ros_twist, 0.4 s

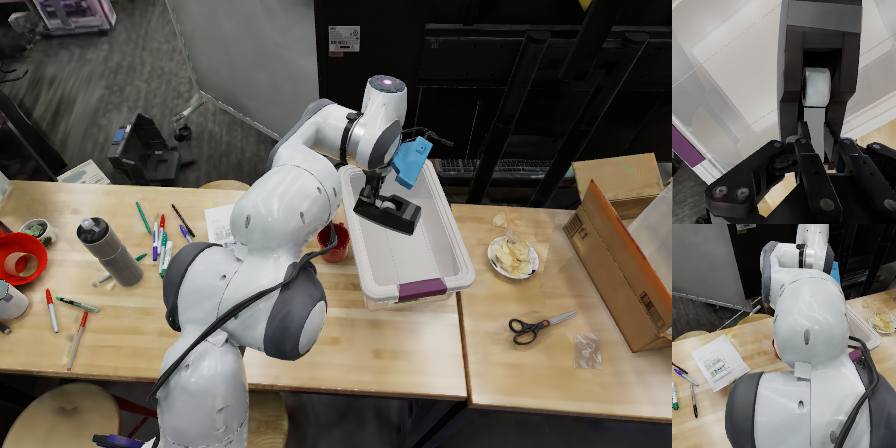R 642 -241 219, 0 0 -100, -93 37 0, 19. Camera -24 -193 1049, 57 4 -82, 7 -100 0

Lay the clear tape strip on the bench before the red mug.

twist: {linear: {x: 0.001, y: -0.001, z: 0.063}, angular: {x: 0.00, y: -0.01, z: 0.00}}
gripper: {position: 0.000}
